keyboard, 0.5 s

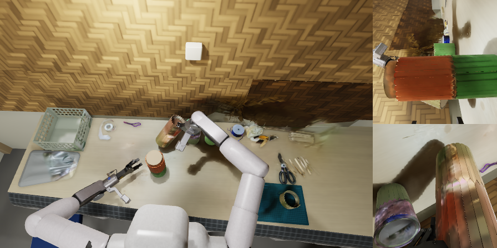R -17 1045 540, -33 89 32, -85 -43 31, 11. L -256 1124 361, 79 0 62, 0 100 0, 70. Camera 1259, 1 88 48, 100 -2 0

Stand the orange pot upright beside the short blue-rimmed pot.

R> a7 f9 w22 i9 q14 l11 x11
